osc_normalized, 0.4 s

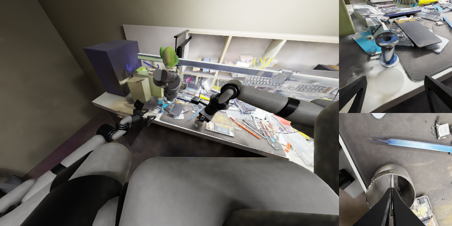R 425 -135 59, 18 20 -96, 76 -65 1, 2. L 465 168 55, 68 -66 -32, -70 -71 0, 73. Base. Camera 63 58 489, 69 -1 -72, 0 -100 2

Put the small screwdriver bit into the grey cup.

[-0.019, 0.003, -0.043, -0.002, 0.016, 0.005, 1.00, 0.000, 0.000, 0.000, 0.000, 0.000, 0.000, -0.65, 0.000, 0.000, 0.000]
